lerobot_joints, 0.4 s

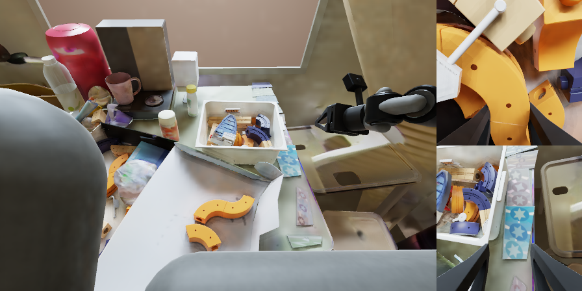R joints -87 60 -104 -96 115 5 6, 522 -241 224, 66 24 -71, 10 -97 -24, 41. L joints -43 99 -84 -111 100 32 16, 197 423 68, -3 3 -100, 26 -97 -4, 34. Torso joints 709. Base. Camera 63 62 608, 70 -1 -71, -1 -100 1
{"right_j1.pos": -87.4, "right_j2.pos": 60.4, "right_j3.pos": -104.1, "right_j4.pos": -96.0, "right_j5.pos": 114.6, "right_j6.pos": 5.2, "right_j7.pos": 5.6, "right_grip.pos": 45, "left_j1.pos": -43.5, "left_j2.pos": 99.4, "left_j3.pos": -84.1, "left_j4.pos": -110.9, "left_j5.pos": 100.0, "left_j6.pos": 32.1, "left_j7.pos": 16.1, "left_grip.pos": 37, "t1.pos": 708.8, "forward.pos": 0.0, "left.pos": 0.0, "turn_left.pos": 0.0}

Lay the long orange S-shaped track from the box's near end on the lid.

{"right_j1.pos": -87.4, "right_j2.pos": 60.4, "right_j3.pos": -104.1, "right_j4.pos": -96.0, "right_j5.pos": 114.6, "right_j6.pos": 5.2, "right_j7.pos": 5.6, "right_grip.pos": 46, "left_j1.pos": -43.5, "left_j2.pos": 99.4, "left_j3.pos": -84.1, "left_j4.pos": -110.9, "left_j5.pos": 99.9, "left_j6.pos": 32.0, "left_j7.pos": 16.1, "left_grip.pos": 31, "t1.pos": 708.8, "forward.pos": 0.0, "left.pos": 0.0, "turn_left.pos": 0.0}
